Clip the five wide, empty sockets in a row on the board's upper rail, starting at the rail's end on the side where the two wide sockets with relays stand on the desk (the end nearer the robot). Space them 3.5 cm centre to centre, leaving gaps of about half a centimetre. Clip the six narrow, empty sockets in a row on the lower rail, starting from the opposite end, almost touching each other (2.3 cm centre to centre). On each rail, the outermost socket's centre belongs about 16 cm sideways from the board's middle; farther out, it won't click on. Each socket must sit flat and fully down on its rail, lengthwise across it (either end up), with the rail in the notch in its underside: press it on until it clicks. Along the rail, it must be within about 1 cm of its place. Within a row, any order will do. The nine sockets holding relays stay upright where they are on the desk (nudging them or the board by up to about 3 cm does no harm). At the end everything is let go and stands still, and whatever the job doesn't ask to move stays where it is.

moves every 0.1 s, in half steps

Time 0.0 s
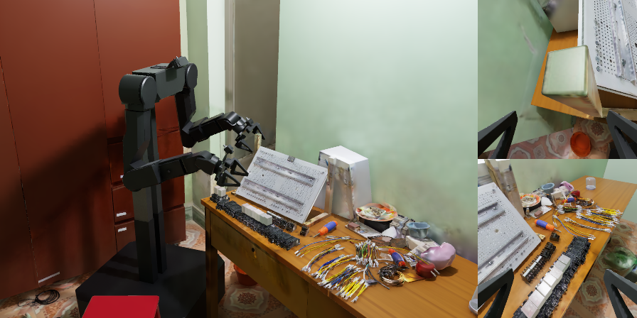C520 R506662652589535471469503405099e392673679 L525663760573562471439539431099e442665828

R498506505504500505500
R493514509508502510500
R489520523514502514500
R485526540522502520500
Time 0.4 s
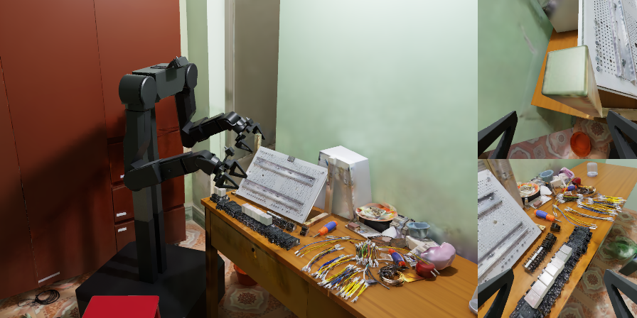C520 R505666654585546473467506406099e393674681 L525663760573562471439539431099e442665828

R482530549525502523500
R479534552526502525500
R476538551527502526500
R476538551527504526500e506502517
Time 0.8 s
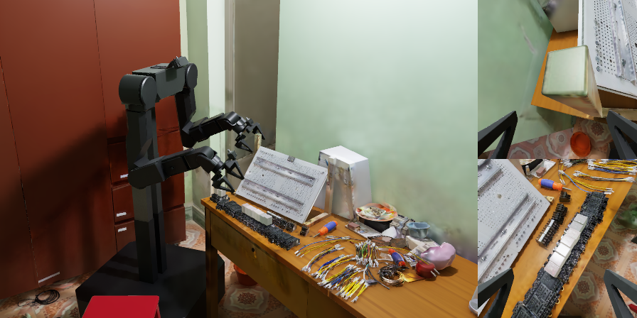C520 R501673663574565482462517409099e395674688 L525663760573562471439539431099e442665828

R476538551527504526500e505500509
R477538553525500527500
R477536549525502527489
R481538554527502526489
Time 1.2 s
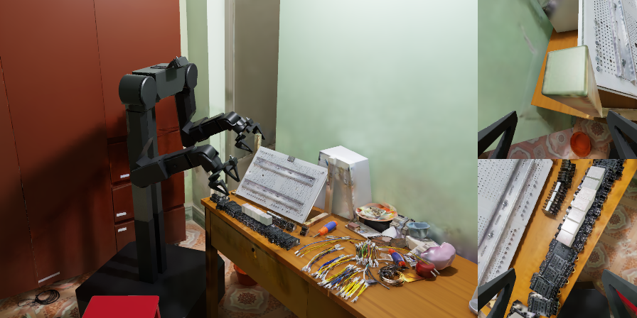C520 R496680672561579492457525413095e397675690 L525663760573562471439539431099e442665828

R482538551527502526493e513500495
R481544547525504529500e511500479
R480544545524498530500
R485540540525500529500
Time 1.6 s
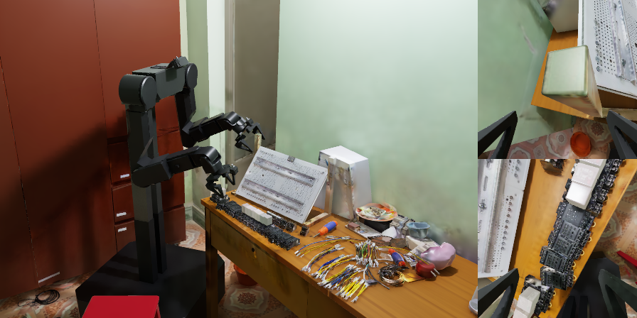C520 R490688682544590507449531420088e398675691 L525663760573562471439539431099e442665828

R487538541525504527500
R488536530514496527500
R486528503499492522500e536470372
R494524506500498517500
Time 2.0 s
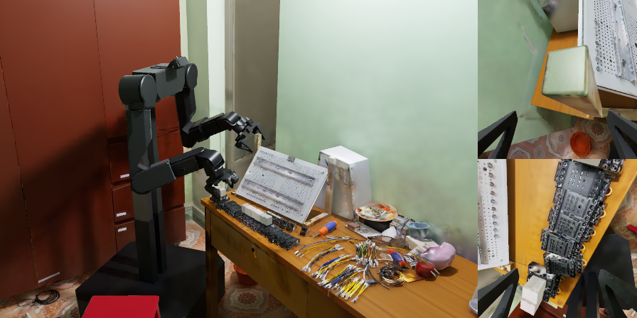C520 R487694689529594519441533426088e404670667 L525663760573562471439539431099e442665828

R494524525504498516500
R493526511498498518500e542478451
R497520497497500514500e537476450
R503512490495498508500
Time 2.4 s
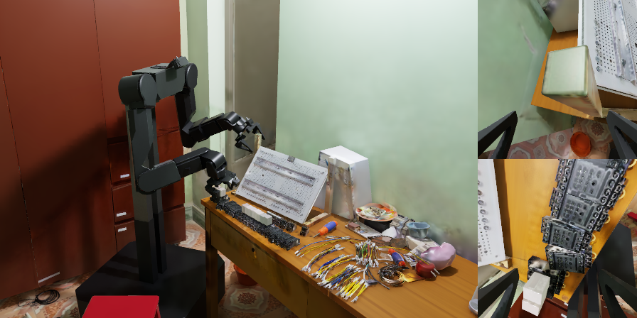C520 R486698695519596522439529427088e411667659 L525663760573562471439539431099e442665828

R500512494495500508500
R496516495491500512500
R500516494490500512500e548472461
R503514486487498511500
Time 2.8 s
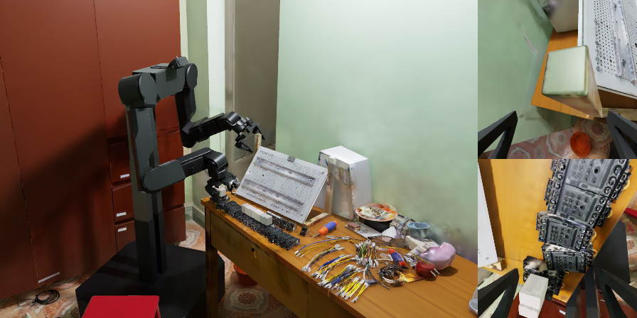C520 R484700696513597519437523426088e416665656 L525663760573562471439539431099e442665828

R503514486488498509500
R498512490494500506500
R500506489e513488484
R504502488e512488485
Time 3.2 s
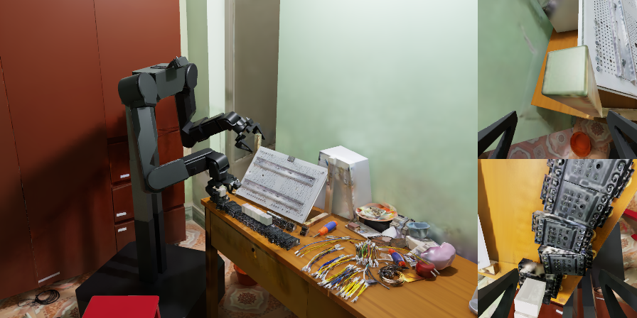C520 R484702696509598516437518425088e421663654 L525663760573562471439539431099e442665828

R505498485
R504500488
R502500489
R502500489
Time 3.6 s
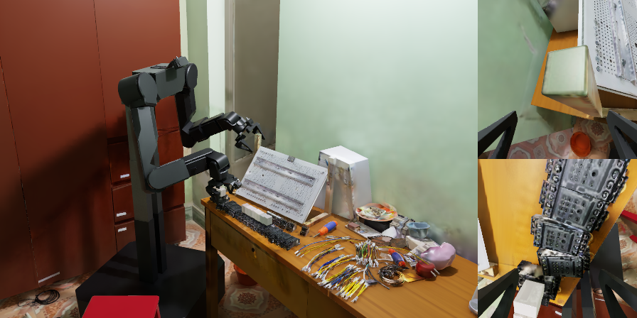C520 R485702695509598515437517425088e421662653 L525663760573562471439539431099e442665828

R502500493
hold
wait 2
R500506500497500503500
R500512500494500506500
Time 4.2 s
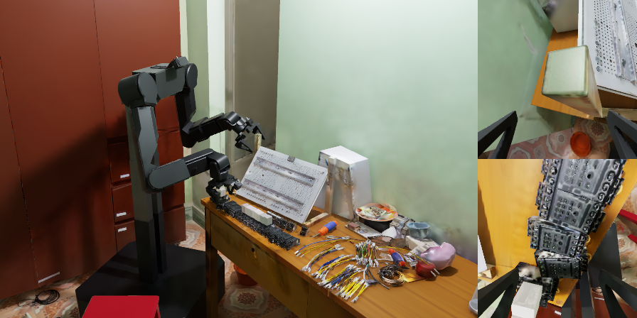C520 R484702695508599514436516425088e422661652 L525663760573562471439539431099e442665828

R504518501488502509500
R505522502486502509500e554476491
R505524502490498508500e544480492
R504522501493498505500
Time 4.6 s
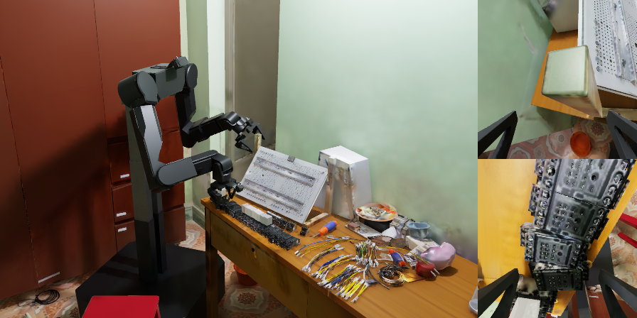C520 R485707694502600506435506424088e430658651 L525663760573562471439539431099e442665828

R497524503
R496522506
R497512514503500501491e506500504
R493508515503500503491e505498502
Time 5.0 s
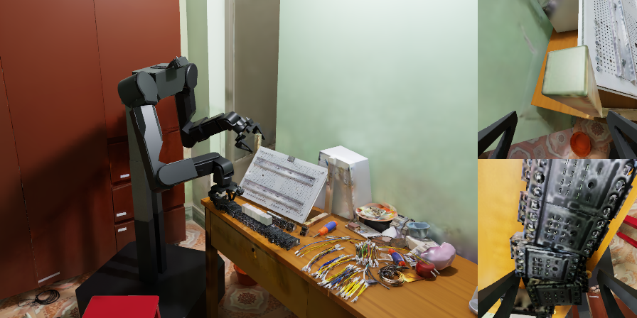C520 R485710694500600506434504425081e431658651 L525663760573562471439539431099e442665828

R496500508500498500495
R506496504
R504496505
R503498503
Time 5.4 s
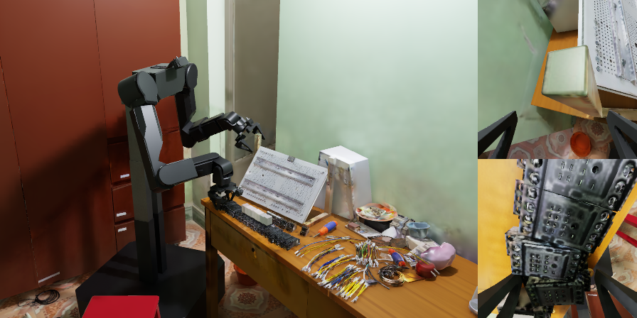C520 R484711694499600505434504425078e431658651 L525663760573562471439539431099e442665828

R501498504502500499476
R501498504502500499476
R501498504500500500485
R499500504500500500485
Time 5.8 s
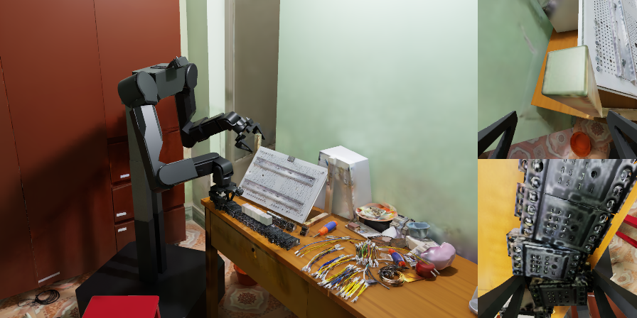C520 R484710694500600505434504425070e431658651 L525663760573562471439539431099e442665828

R501500504502498499485
R499500504
hold
R500492500
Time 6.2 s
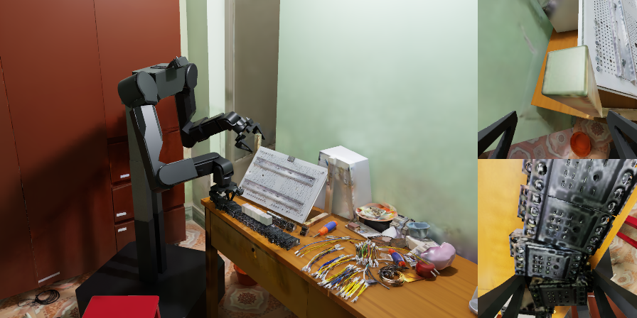C520 R485710694500600506434504425070e431658651 L525663760573562471439539431099e442665828

R501486497
R501480497503500497490
R507472495505498490490e502484476
R506462494508498486490e489486470
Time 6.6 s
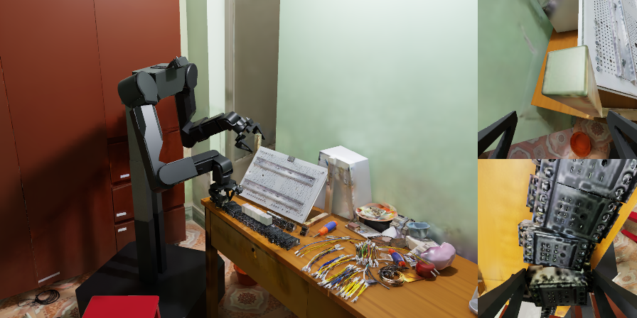C520 R485708696501600509434508425070e431657650 L525663760573562471439539431099e442665828

R507454485509498484490
R508454493513500483490
R504456501513502484490
R501464515516502490490e483502494
